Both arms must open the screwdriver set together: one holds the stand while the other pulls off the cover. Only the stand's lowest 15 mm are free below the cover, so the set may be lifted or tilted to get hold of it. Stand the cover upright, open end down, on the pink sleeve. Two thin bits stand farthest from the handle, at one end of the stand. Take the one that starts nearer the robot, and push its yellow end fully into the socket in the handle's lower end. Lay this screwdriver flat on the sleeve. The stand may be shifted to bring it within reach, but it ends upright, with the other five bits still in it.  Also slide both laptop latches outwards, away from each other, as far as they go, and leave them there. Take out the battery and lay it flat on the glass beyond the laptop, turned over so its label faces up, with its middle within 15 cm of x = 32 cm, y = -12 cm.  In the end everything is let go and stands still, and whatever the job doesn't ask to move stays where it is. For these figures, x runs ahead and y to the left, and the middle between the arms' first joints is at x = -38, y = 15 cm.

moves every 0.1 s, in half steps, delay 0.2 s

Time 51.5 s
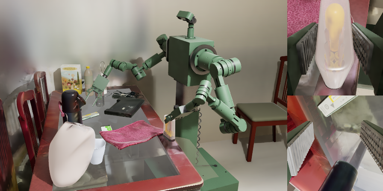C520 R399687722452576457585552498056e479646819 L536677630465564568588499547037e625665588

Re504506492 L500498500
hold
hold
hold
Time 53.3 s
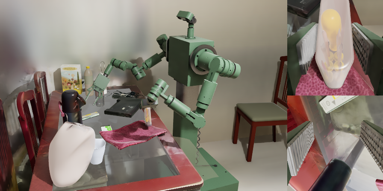C520 R400686722452576457583555504056e479646819 L504676680496553585599493509037e573665606

L493496564486520507490e444464533
L496498538492512506490e469478520
L497498514e488492507
hold
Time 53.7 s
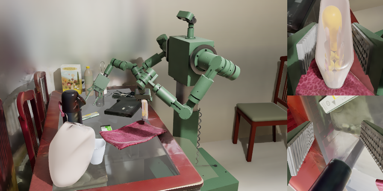C520 R400686722452576457583555504056e479646819 L501675698508563578600499491037e558657615

hold
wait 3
R498500500500498502500e500502502
R494506500502494506500e506508506
R490514501503490514500e515520511
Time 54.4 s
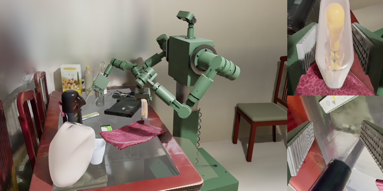C520 R400686722452576457583555504056e479646819 L501674699508563577599500490037e556656615

R486518501503484522500e525530519
R488524503505478526500e535538526
R492528506508476532500e542542530
R496528506512472541500e550546535
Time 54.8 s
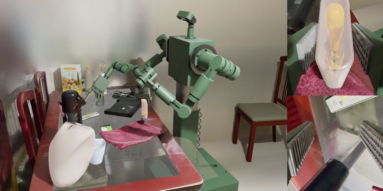C520 R397688722446570453574566514056e483651823 L501674699508563577599500490037e556656615

R508528506516468545500e558546539
R522524505517464549500e566546546
R538522506521460553500e573542550
R556520503523458557500e579538552
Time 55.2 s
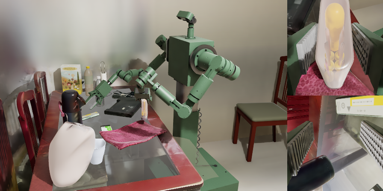C520 R397693722437555445543583535056e495660830 L501674699508563577599500490037e556656616

R578520500525456559500e585532553
R600520497527456560500e585524553
R618518494527454560500e585516553
R639518491527452560500e585508553
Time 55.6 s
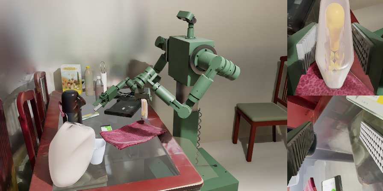C520 R411695721437537432488582556056e512668841 L501674699508563577599500490037e556656616

R657518490525452557500e583500553
R669516489523450555500e579494550
R673518493519452551500e576488546
R672516497515454549500e572484542
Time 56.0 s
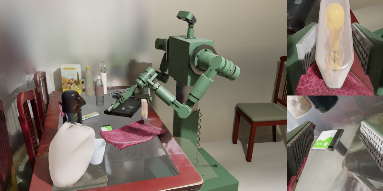C520 R443698719451525416434552554056e530669853 L501674699508563577599500490037e556656616

R672516503512456545500e566482538
R656512506508462536500e554480533
R636508509506466530500e543480528
R612506510503472524500e533482522
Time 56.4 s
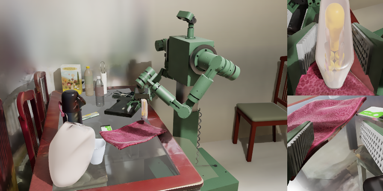C520 R480700718475520405406517529056e544666861 L501674699508563577599500490037e556656616

R582506508501482516500e525486515
R550502507502488508500e516492509
R516500503502496504500e506496504
hold
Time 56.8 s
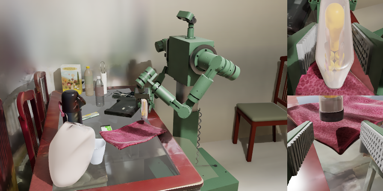C520 R502701720489519403401501511056e551663866 L501674699508563577599500490037e556656616

hold
hold
hold
hold
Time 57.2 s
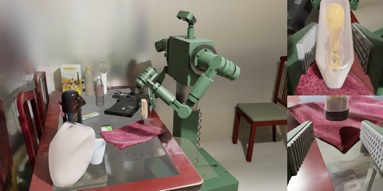C520 R503701720489520403401500511056e550663865 L501674699508563577599500490037e556656616

hold
R496506464e485518473
R486514395e454548423
R484506383e444548415
R493494442e472522458
R499496488
hold
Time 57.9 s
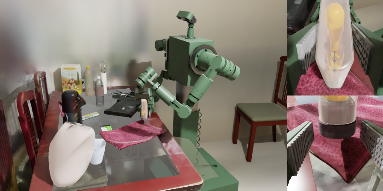C520 R501703703489520403401500511056e544670854 L501674699508563577599500490037e556656615

hold
hold
R500500500500500500491
R500500498500500500491
R500500498500500500482
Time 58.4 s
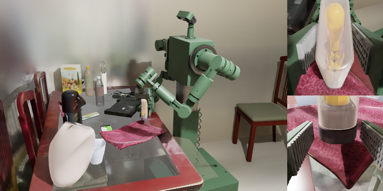C520 R501703702490520403401500511056e543670853 L501674699508563577599500490037e556656615

R500500500500500500482
R500500500500500500482
R500500500500500500482
R500500500500500500491
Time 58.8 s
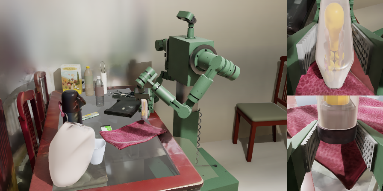C520 R501703702489520403401500511040e543670853 L501674699508563577599500490037e556656616

R500500500500500500491
R500500500500500500491
hold
hold
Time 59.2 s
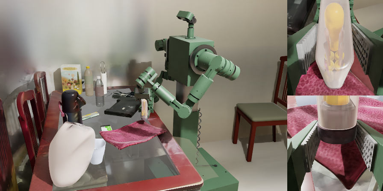C520 R501703702489520403401500511040e543670853 L501674699508563577599500490037e556656616

hold
L500498500
L500496500
L500494500
L500492500
L500486500
L500482498
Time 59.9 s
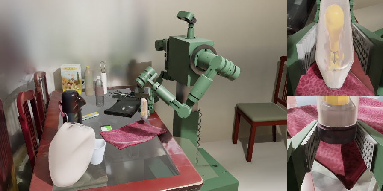C520 R501703702489520403401500511040e543670853 L501674699508563577599500490037e556655615

L500478500
L500474500
L500472500
L500472500
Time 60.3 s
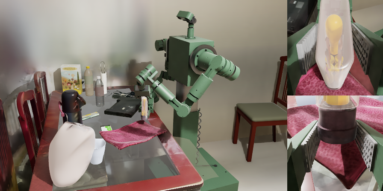C520 R501703702489520403401500511040e543670853 L501669699508563577599500490037e555654615

L500484500
L498484500
L500476498
L500472498
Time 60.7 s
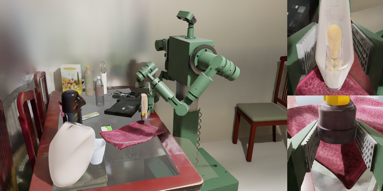C520 R501703702489520403401500511040e543670853 L501664699508563577599500490037e553652616

L500472500
L500474500
L500472500
L500472500
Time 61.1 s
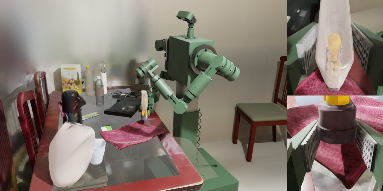C520 R501703702489520403401500511040e543670853 L501659699508563577599500490037e550649616

L500472500
L500484500
L498486500
L500476500
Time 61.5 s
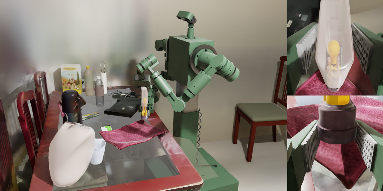C520 R501703702489520403401500511040e543670853 L501653699508563577599500490037e548646616

L500472500
L500472500
L500472500
L500474500
